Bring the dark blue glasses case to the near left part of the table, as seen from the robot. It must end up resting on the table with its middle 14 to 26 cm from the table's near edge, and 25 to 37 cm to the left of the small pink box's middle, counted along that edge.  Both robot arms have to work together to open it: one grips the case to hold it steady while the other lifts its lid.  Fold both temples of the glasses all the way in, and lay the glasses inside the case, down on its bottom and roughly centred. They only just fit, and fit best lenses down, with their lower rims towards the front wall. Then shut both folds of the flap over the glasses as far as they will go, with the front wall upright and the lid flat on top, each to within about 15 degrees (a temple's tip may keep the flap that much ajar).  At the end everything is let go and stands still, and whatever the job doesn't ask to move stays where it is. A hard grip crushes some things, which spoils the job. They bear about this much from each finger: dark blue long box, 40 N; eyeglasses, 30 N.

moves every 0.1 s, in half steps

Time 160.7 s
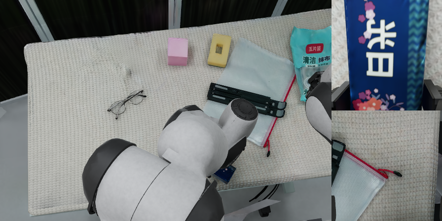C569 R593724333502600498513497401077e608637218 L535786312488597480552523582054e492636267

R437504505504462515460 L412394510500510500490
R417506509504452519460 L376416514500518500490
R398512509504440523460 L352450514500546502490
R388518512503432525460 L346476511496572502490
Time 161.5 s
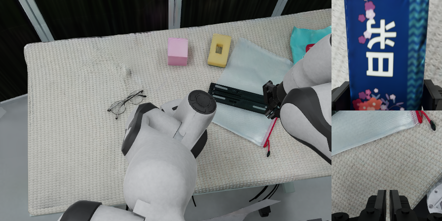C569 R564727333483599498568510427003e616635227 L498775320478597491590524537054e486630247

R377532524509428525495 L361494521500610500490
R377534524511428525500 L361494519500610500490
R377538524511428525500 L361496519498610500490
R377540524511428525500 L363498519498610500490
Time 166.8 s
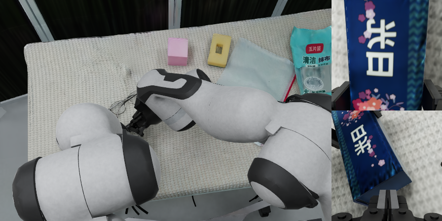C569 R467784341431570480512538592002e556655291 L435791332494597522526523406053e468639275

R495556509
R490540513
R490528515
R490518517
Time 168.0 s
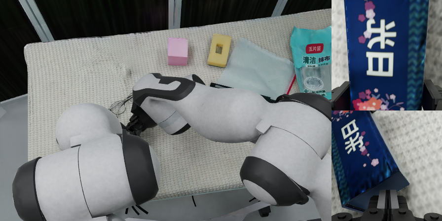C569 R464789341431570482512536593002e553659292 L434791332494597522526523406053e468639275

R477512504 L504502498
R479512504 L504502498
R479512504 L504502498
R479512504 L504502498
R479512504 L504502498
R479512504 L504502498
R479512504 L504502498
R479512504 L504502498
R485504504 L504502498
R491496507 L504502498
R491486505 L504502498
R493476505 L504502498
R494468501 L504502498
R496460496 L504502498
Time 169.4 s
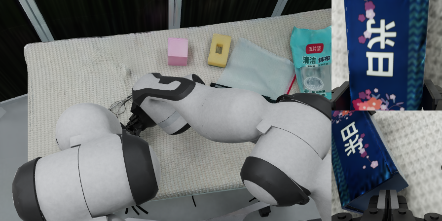C569 R463788341431570482512535593002e554658292 L434791332494597522526523406053e468639275

R500458486 L504502498
R501458476 L504502498
R503466476 L504502498
R504478478 L504502498
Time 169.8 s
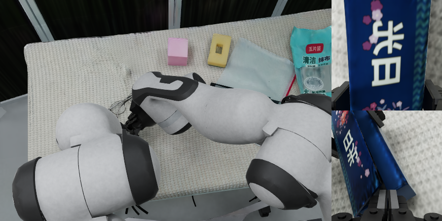C569 R463783340430569483512535593002e555656290 L434791332494597522526523406053e468639275

R506488483 L504502498
R506494487 L504502498
R505496489 L504502498
R505496491 L504502498
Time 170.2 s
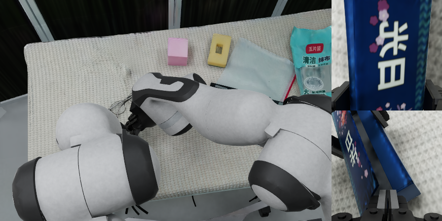C569 R463782340430569483513536593002e556655290 L434791332494597522526523406053e468639275

R503498492 L504502498
R503500494 L504502498
L504502498
L504502498
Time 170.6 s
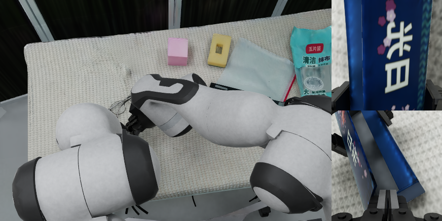C569 R463782339431570483513536593002e556654289 L434791332494597522526523406053e468639275

L504502498
L504502498
L504502498
L504502498
L504502498
R500502504 L504502498
R500502504 L504502498
R500502504 L504502498
R500502504 L504502498
R500502504 L504502498
R500502504 L504502498
L504502498
L504502498
L504502498
L504502498
L504502498
L504502498
L504502498
L502502498
R498496496 L502502498
R501492490 L504502498
R501492490 L502502498
R501492490 L502502498
R498496500 L502502498500500500524
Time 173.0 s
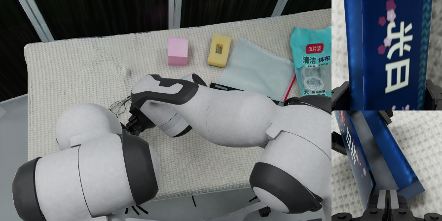C569 R463782339431571482513536593002e556654289 L434791332494597522526523406053e468639275

R497498510 L502502498500500500524
R492500517 L501472494500500500524
R489504523 L495442489500500500518
R484506520 L487406487502498500509
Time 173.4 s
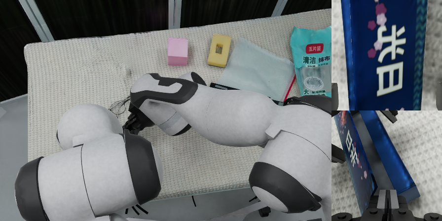C569 R463782340431571483513535593002e556655289 L434791332494598520524521405078e469639273

R480506514 L492378481504496500500
R483506508 L500360478506494497500e504436297
R487504505 L507350475506494497500e504444279
R496502485 L503374474507494491500e497458310
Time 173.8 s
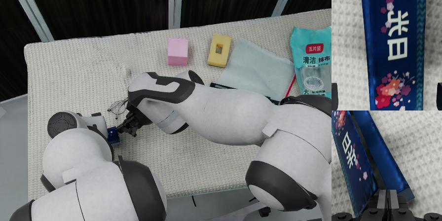C569 R461782341431571483513535593002e555656290 L432779332494598519522520405078e471633259

R502500468 L493398475508494487500e497472349
R508498451 L484426478508494483500
R513496439 L485454486508496481500
R517498434 L486472496506500481500
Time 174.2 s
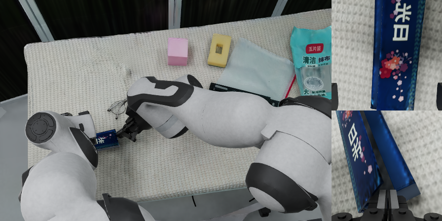C569 R461784336432571481512537592002e555655289 L429770328501598520527519406078e470630245

R521496434 L485478506506502481500
R523500436 L484480514505504472460
R523502436 L482482518506506464460
R521498454 L479484522504506460460
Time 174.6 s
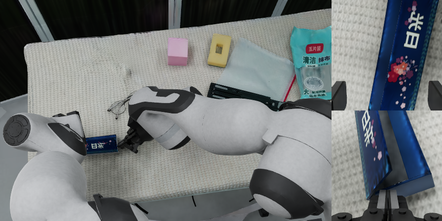C569 R463786328432570480512537592002e555654287 L428768328516596521529516406060e468630246

R517494470 L473490523504506460460
R527460491 L471494525504506460460
R538428504 L471498525502506460460
R538424518498520498540 L471504523502506460464
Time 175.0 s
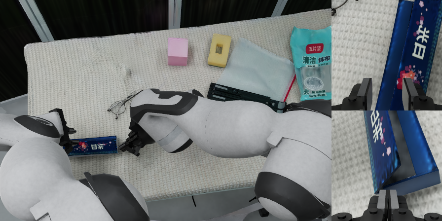C569 R464782327431570482513537592003e557651285 L427767330538590523530511405021e466632254

R539432529491536491540 L470508521500506460475
R535454532484552484540 L466518520500506460484
R528476533478562481540 L466526520501508458494
R521492532476568479536 L468540519502508462500
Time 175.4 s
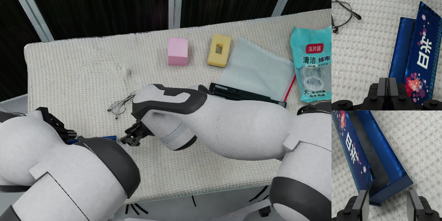C569 R467776334433574493538542583036e561647282 L426770332558578522529505405001e462638269

R514500534474570479527 L472554517502506464500
R508502537474572479518 L478564518502506468500
R503502545476572479509 L482566516502506468499
R500504550476572479500 L482544514502506478499
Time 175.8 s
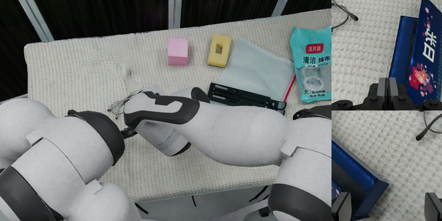C569 R469775339441581505568546558059e559647281 L425779333571567520528500404001e455648283

R498510552476572479500 L481522512501504488499
R500514552478568481500 L481502512
R499514542485554486500 L483484512
R501512544486556484500 L485478510
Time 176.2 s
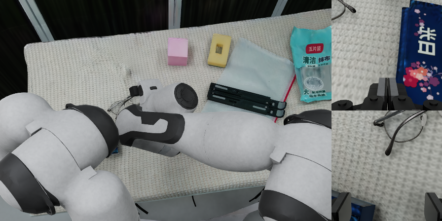C569 R469776346452587512585544529059e555649279 L425783334574565519526498404001e452653288

R501512546482562484500 L485478508
R502510555480570482500 L488482503
R500510554476574479500 L490486499
R500512556474576479500 L496490498
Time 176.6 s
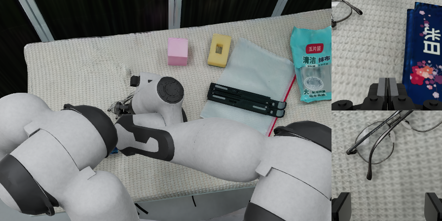C569 R469776352465592516593536495059e550652274 L423781335574564520526499404001e452653288

R500512558476576479500 L500492496
R497514560476574479500 L502494498
R497514562476574479500 L504496498
R497516562476572477500 L504498496
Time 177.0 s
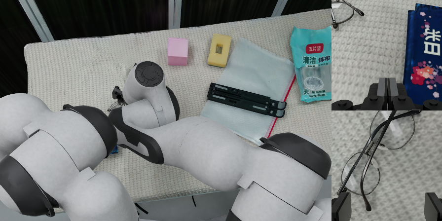C569 R470776359480597513587524457059e543658272 L422781335574564520527500404001e452653287

R497516564476572477500 L504500496
R497516564476572477500 L505500494
R496516558480566480500 L505502494
R494516556482560482500 L504500496
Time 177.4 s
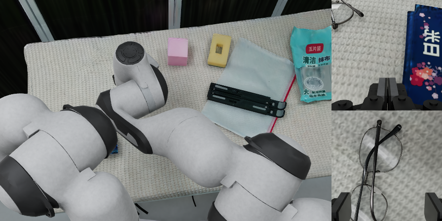C569 R470777366494600506568509428059e538666275 L423780335574564520527500404001e452653287

R495514546486546484500 L502500496
R496512540487536487500
R497508528493522491500
R498504520496514496500
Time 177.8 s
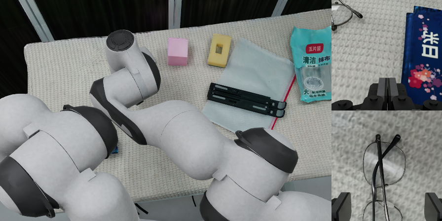C569 R469778370500600501555501417059e535673279 L423780335574564520527500404001e452653287

R498502514498508498500
R499500508
R501500508
R503500508
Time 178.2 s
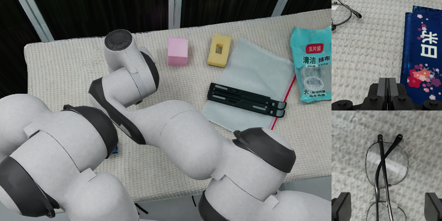C569 R469779371500600501554501416059e535674280 L423780334574564520526499404001e452653287

R503500508
R501500506
hold
hold
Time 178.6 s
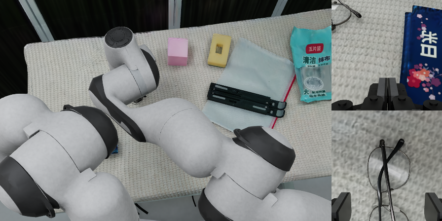C569 R469779372501600501553500415059e535675281 L423780334574564520526499404001e452653287

hold
hold
hold
hold
R499500494502492502460
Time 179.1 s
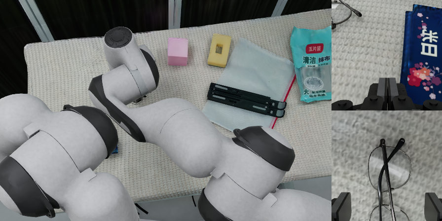C569 R469779372501600501553500415057e535675281 L423780334574564520527499404001e452652287

R499500492504484504460
R498500486509472509460 L509496495502500518540
R500500480513462511460 L517490488502500536540
R502498468518448516464 L530480481502500551540
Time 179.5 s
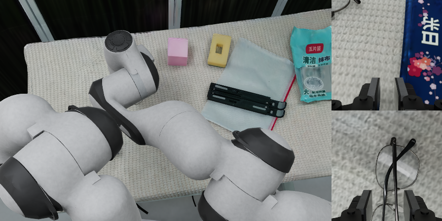C569 R468779373498600506563506423022e535674279 L422782334566573519526502403018e456649284

R505494456520438520473 L543466477504500555540
R508490447520432522483 L549460471506498557540
R513488441520428522493 L552460470506496555540
R515486439520428522500 L550468469506494553535
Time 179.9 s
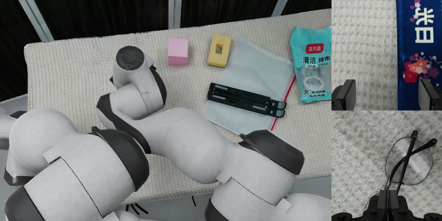C569 R466780370487598515583519448002e538667277 L426779331539590519520512403055e466638270

R515484439519426524500 L546474471507494549525
R515484439521426525500 L539486472505494547516
R517482441521426525499 L535494476505494547507
R516480443524426523499 L532500481505492547500
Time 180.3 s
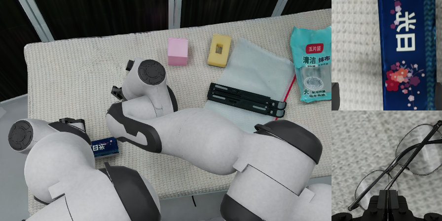C569 R466780364470594517593533483002e544660280 L430778327514597521515519403076e469632256

R516478443526426521499 L530506483505492547500
R514478445528426521499 L523504489503492530500
R514478445528426521499 L515502494502492516500
R514478445530426519499 L504500498502492504500
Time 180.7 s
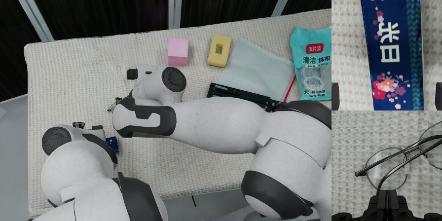C569 R465780359453587513588544520002e553656288 L434779325497597522511523403076e471631254

R514478447532426520499 L498496504502492500500
R514478449532426518499 L497512506502492500500
R512480447534426518499 L497530508500492500500
R512484447534426518499 L497546510
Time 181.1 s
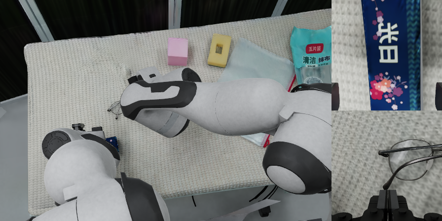C569 R466778355440580505569548554002e562655297 L434779324498597525515525404076e472632256

R511486441532426518499 L494562513
R509490441532424518499 L490572517496500504500
R509494439532424518499 L486576519496500504500
R507496440530432515499 L482562518
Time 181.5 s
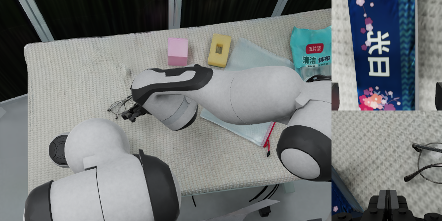C569 R466777350432573493540545580002e568654301 L435786324496597524515525404076e475635266

R506498442526438515499 L484546520
R506500448523450511499 L486532521
R507504455519458506499 L492522519
R508506461514470502499 L496516518
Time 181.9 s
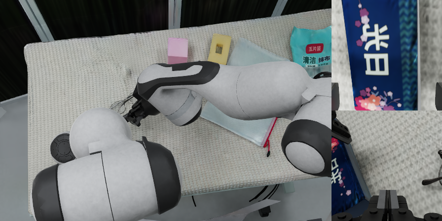C569 R465776347429569485520540590002e571654303 L434789325495597523514524404076e476637272

R508506465510480499499 L498516516
R508506469508486499499 L498514514
R510506469508488499499 L499512508
R509506471506488497499 L500508504
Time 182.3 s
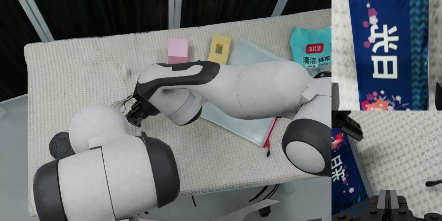C569 R465776346430569483516538591002e571654303 L433790327496597523515524404076e476638274

R509508471506490497499 L500504502
R509506475504492496499
R508502483504496498499
R509500495 L502496498
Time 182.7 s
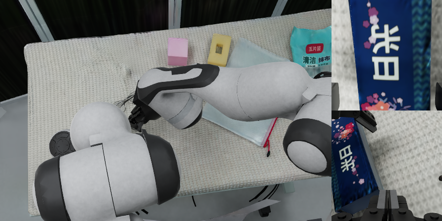C569 R466777343431569481512537592002e571654303 L433791327496597523515523404076e476639275

R506498503 L502496498
R506496505 L502496498
R502494502 L502496498
R500496500 L502496498
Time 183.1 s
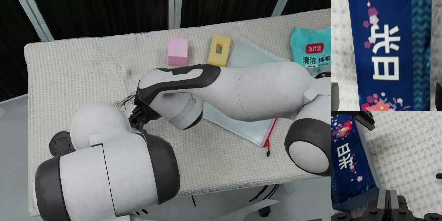C569 R467777343431570482513536593002e572654303 L433791327496597523515523404076e476639275

L502496498
L502496498
L502496498
L502496498
L502496498
L502496498
L502496498
hold
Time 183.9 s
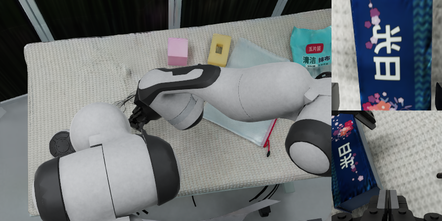C569 R467776343431570482513536593002e572653303 L433791327496597523515524404076e476639274

hold
hold
hold
hold
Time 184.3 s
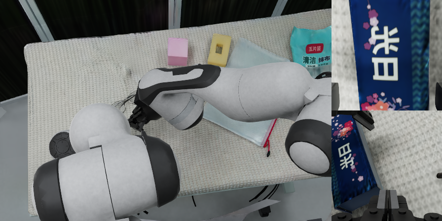C569 R467776343431570482513536592002e572653303 L434790327497597524515524404076e476638274

hold
hold
L498502500498502500460
L498502500498502500460
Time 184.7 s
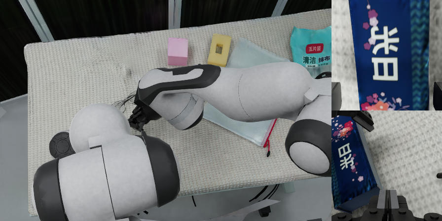C569 R467776343431570482513536592002e572653303 L434790327497597523514524404068e476638274

L498502500498500500460
L498502500500498500460
L498502500500498500460
L498502500500498500460
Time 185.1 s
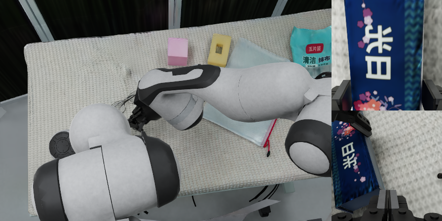C569 R467776343431570482513536592002e572653303 L434790327497597523513524404055e476638274

L498502500500498500460
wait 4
L500490504500496500490
L501478508500494500490
L506478523500488500490
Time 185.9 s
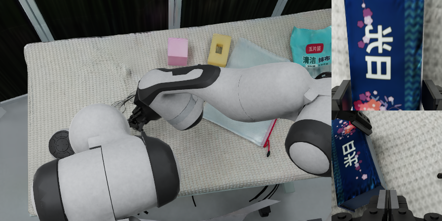C569 R467776343431570483513536592002e572653303 L433790327497597523516523404055e476638274

L512480536500482500490
L516488538500482502490
L516498536500484502490
L509508527500490504490
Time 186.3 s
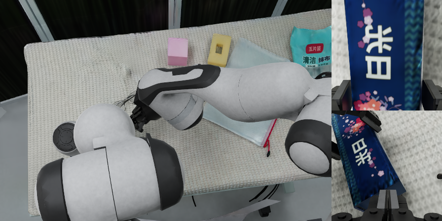C569 R467776343431570483513536592002e572653303 L436789331496597523525523406055e477638273

L500518518500496504490
L495518511499498506490
L493516511499502506490
L491512511499504506490
